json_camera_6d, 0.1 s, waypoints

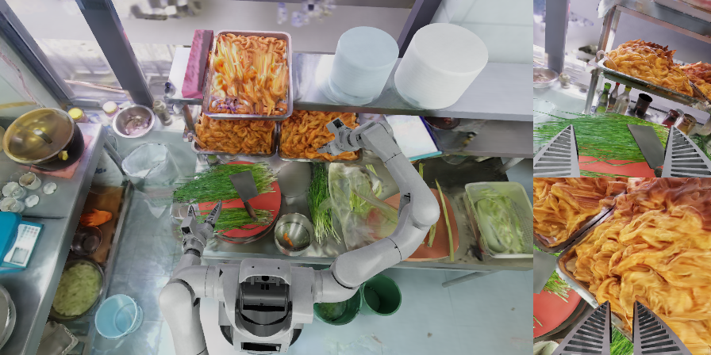R 244 -129 1398, -32 5 95, 80 -52 30, 29. L -252 117 1322, 5 -64 76, 96 -18 -22, 119. Camera 1602, 2 -46 -89
{"right": {"position": [0.244, -0.129, 1.398], "rotation": [-0.512, -0.850, -0.128, 0.797, -0.525, 0.300], "gripper": 0.029}, "left": {"position": [-0.252, 0.117, 1.322], "rotation": [-0.278, -0.743, -0.609, 0.959, -0.180, -0.218], "gripper": 0.119}}

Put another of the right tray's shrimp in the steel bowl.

{"right": {"position": [0.246, -0.133, 1.396], "rotation": [-0.521, -0.843, -0.131, 0.793, -0.536, 0.289], "gripper": 0.031}, "left": {"position": [-0.252, 0.117, 1.322], "rotation": [-0.278, -0.743, -0.609, 0.959, -0.180, -0.218], "gripper": 0.119}}
